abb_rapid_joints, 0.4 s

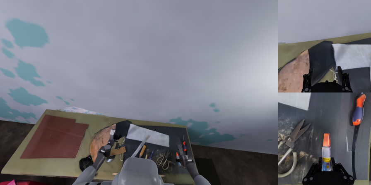R joints -4 53 -28 -84 59 43 -14, 334 -418 65, 27 -6 -96, 5 -100 7, 24. L joints -6 37 32 -89 -41 15 12, 532 240 205, 84 -19 -50, -23 -97 0, 68. Camera -61 2 1454, 70 1 -71, 3 -100 1
T_ROB_R: MoveAbsJ [-4.3,53.4,-27.5,-84.0,59.0,43.2,-13.8], vmax, fine, tool0;
T_ROB_R: g_MoveTo 24.5;
T_ROB_L: MoveAbsJ [-5.6,37.4,32.3,-88.9,-40.6,15.2,12.0], vmax, fine, tool0;
T_ROB_L: g_MoveTo 67.8;

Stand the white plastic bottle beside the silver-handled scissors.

T_ROB_R: MoveAbsJ [-14.0,46.5,-22.4,-90.9,61.3,42.2,-22.3], vmax, fine, tool0;
T_ROB_R: g_MoveTo 11.2;
T_ROB_L: g_MoveTo 68.6;
